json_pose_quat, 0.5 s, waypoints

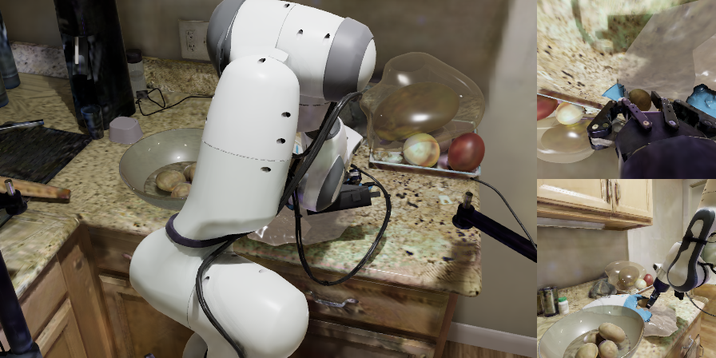R 571 -201 37, 51 -14 -85, -5 98 -19, 54. Camera -516 -82 866, 81 2 -59, 3 -100 0
{"arm": {"position": [0.571, -0.201, 0.037], "rotation": [0.263, -0.049, 0.960, -0.085], "gripper": 0.054}}

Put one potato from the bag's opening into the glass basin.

{"arm": {"position": [0.552, -0.151, 0.151], "rotation": [0.265, -0.042, 0.960, -0.084], "gripper": 0.015}}
